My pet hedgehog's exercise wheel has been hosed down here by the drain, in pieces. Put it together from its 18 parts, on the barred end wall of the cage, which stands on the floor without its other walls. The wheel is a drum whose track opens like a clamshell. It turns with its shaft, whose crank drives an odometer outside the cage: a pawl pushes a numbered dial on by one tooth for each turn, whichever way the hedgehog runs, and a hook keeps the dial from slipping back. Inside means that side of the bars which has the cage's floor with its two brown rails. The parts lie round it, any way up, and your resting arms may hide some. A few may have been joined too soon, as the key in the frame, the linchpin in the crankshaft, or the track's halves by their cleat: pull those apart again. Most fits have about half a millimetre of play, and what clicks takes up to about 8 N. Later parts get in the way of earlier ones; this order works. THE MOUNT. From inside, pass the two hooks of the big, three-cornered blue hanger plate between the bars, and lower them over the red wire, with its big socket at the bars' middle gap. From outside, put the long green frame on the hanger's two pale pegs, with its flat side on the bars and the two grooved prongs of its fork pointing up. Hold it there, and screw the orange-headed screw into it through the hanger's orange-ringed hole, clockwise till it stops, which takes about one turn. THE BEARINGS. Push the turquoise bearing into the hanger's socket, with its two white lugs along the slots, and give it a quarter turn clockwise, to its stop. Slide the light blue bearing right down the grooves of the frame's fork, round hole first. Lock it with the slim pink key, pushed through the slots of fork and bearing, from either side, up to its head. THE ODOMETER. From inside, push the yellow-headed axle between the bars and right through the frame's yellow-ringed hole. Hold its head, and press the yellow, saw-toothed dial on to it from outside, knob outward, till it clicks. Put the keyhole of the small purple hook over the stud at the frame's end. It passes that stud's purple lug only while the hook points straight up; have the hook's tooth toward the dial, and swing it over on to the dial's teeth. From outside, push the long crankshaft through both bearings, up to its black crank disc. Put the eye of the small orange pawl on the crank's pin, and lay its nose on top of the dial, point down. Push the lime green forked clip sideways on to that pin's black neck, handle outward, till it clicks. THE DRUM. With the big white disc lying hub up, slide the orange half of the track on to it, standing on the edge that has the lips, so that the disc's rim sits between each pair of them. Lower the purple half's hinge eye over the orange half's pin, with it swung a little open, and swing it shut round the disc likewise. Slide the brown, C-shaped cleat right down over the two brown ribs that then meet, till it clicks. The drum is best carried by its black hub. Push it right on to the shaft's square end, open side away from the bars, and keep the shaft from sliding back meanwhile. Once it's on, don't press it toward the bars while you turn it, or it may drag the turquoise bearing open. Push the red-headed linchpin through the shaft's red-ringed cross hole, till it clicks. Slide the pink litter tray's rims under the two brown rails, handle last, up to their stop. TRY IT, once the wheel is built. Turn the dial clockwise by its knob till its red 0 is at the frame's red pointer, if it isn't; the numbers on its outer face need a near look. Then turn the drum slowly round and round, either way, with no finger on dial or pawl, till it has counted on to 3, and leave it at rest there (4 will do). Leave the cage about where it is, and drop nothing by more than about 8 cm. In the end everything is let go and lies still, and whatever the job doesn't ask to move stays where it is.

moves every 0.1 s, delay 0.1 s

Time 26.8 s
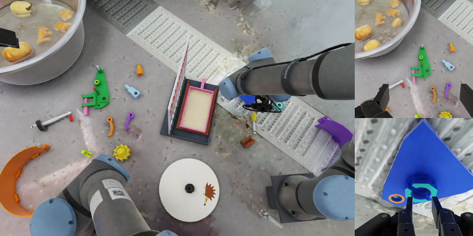C569 R601727376506586551400502509026 L408599329496586550600501506087

hold
hold
hold
hold
R500501501500500500540
R500503501500500500540
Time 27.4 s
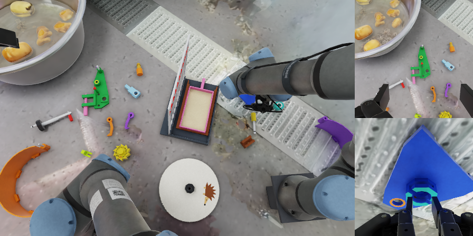C569 R601727376506586551400501509026 L408599329496586550600501506087

R500504502500500500540
R500505502499500500534
R500507504499500500522
R500509506499500501510
R501511507
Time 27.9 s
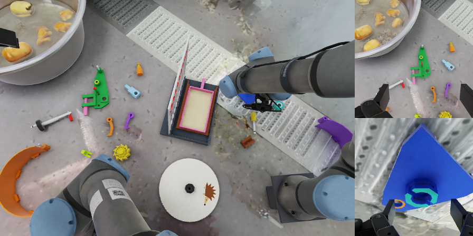C569 R601729377506586550400501510072 L408599329496586550600501506087

R500511507
R500512506
R500512506
R501511506
R501511506
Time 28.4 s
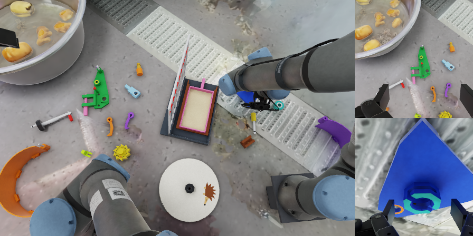C569 R601734380505586550400500510072 L408599329496586550600501506087

R500510505
R500510505
R500507503
R500505502
R500502500
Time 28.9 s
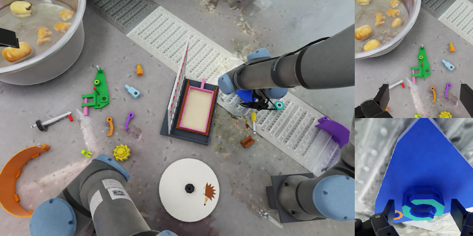C569 R602737382505586550400500510072 L408599329496586550600501506087

R500501500500500500460
R500501500500500500460
R500501500500500500460
R500501499500500500460
R500501499500500500460
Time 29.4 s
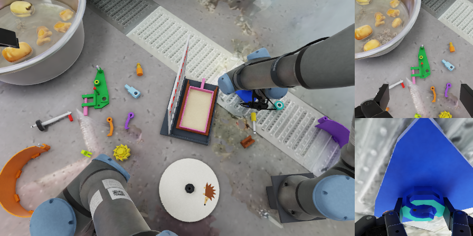C569 R602737382505586550400500510051 L408599329496586550600501506087

R500501499500500500460
R500501499500500500460
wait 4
R500496499
R500491499
R500486499
R499485501
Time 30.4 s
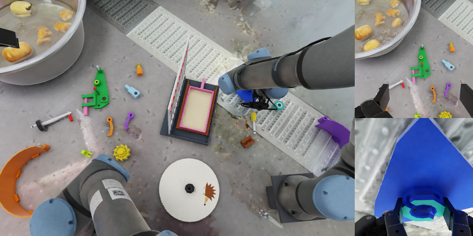C569 R602735382505586550400500510051 L408599329496586550600501506087

R499485501
R499485500
R499490501
R499495501
hold
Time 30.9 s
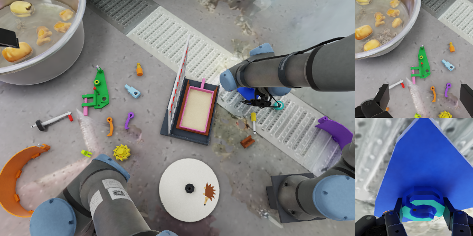C569 R602730382505586550400500510051 L408599329496586550600501506087

hold
R498498500500501501490
R492496499501503504490
R483493498503506509490
R473490497505509514490
R466487495506512519490
R461485493506513523490
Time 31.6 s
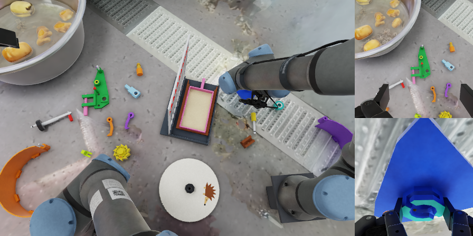C569 R593727381498584554403485520051 L408599329496586550600501506087

R458483491506514525490
R457481489505514527490
R456480487503514528490
R459479485501512528490
R461480484500511527490
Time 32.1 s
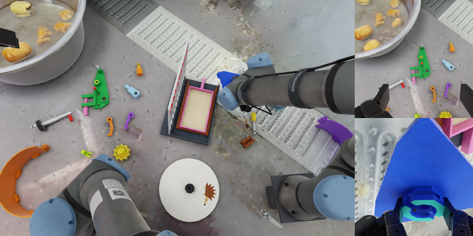C569 R575719376476575561424446537051 L408599329496586550600501506087

R466482485499509524490
R471485487498508521490
R478488490498506516490
R487492493499504510490
R494496496500501504490
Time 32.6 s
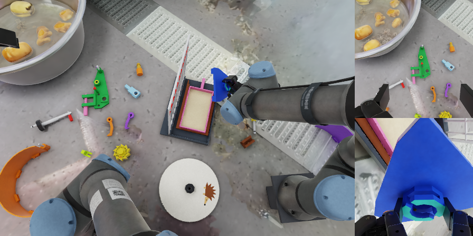C569 R563713370462568563448428546051 L408599329496586550600501506087

R499498499
hold
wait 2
R496498500500501502490
R486494498499502508490
R472488495498503515490
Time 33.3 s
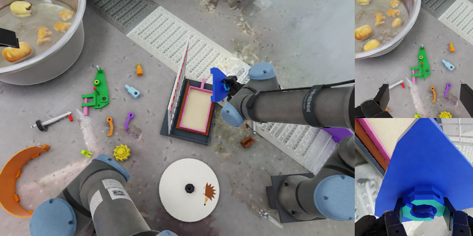C569 R561712370461567563451426547051 L408599329496586550600501506087

R458481491497504523490
R448476488495504528490
R442471484493504531490
R441468480491503533490
R443467476490502532490
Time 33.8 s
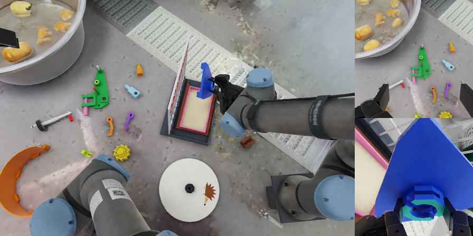C569 R539701364439551561487418556051 L408599329496586550600501506087

R448468475489501530490
R456471476489499526490
R466476480491499520490
R479485486494499513490
R490493493497499506490
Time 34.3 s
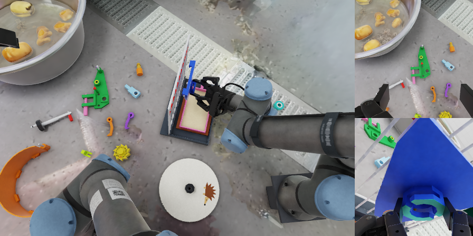C569 R521689354423534555516428568051 L408599329496586550600501506087

R498498499
hold
hold
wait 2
R498500500500501499490
R496500501
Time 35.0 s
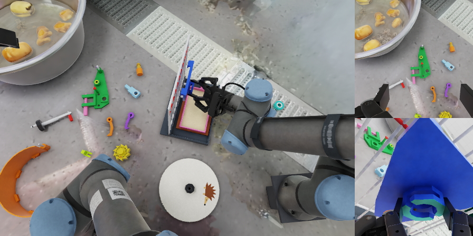C569 R520688354423533554517429569051 L408599329496586550600501506087

R495500501499501498490
R495500502
R496501501
R497501501
R497500500
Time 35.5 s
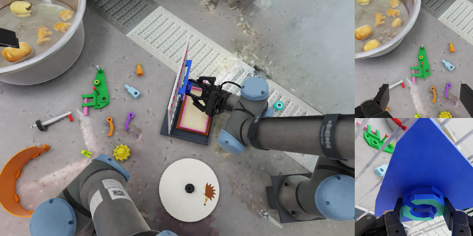C569 R518688354424535554517429569051 L408599329496586550600501506087

R497501500
R496500500
R496501501
R497500501
R498501501
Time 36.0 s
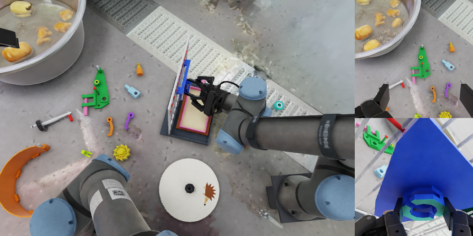C569 R517688355424535554517429569051 L408599329496586550600501506087

R498501500
R498501500
R497501500
R497500501
R497501500
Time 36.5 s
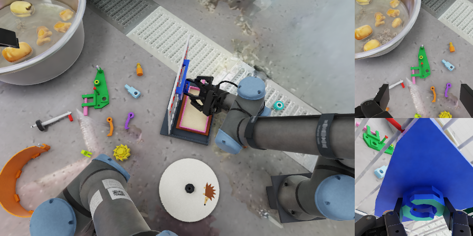C569 R516688355424535554517429569051 L408599329496586550600501506087

R498501500
hold
R498500501
R498501501
R497501501
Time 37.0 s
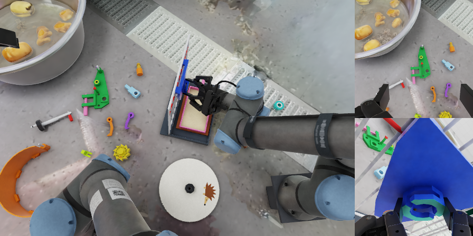C569 R515688355424535554517429569051 L408599329496586550600501506087

R498501500
R497500500
R498501500
R498500500
hold
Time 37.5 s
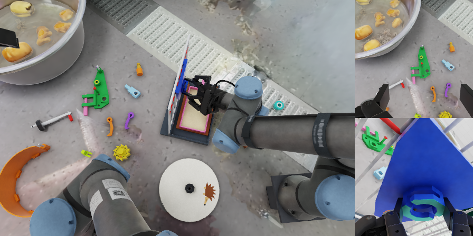C569 R514688355424535554517429569051 L408599329496586550600501506087

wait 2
R499502499
R499503499
R499504500
R500505499
R501505499
R501504499
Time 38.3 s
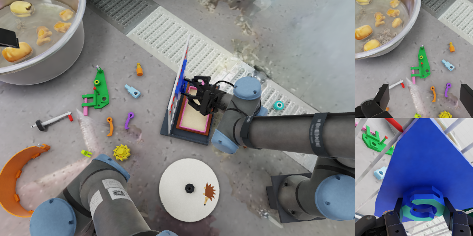C569 R514689355424535554517429569051 L408599329496586550600501506087

R501504499
R500504499
R500504499
R500504499
R501504499
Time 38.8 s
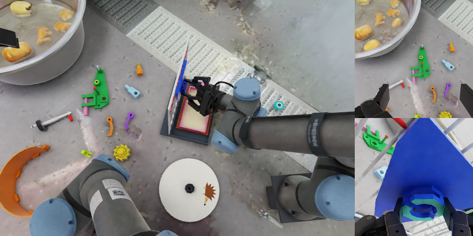C569 R514691355424535554517429569051 L408599329496586550600501506087

R501504499
R501503499
R501504499
R501504500
R500505500
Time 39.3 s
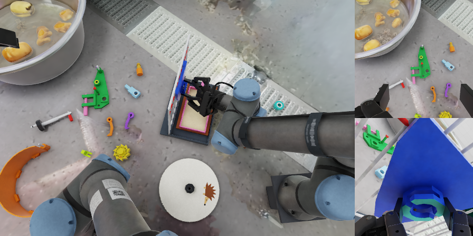C569 R514692355424535554517429569051 L408599329496586550600501506087

R500504500
R500504499
R501503499
R501503499
R501503499
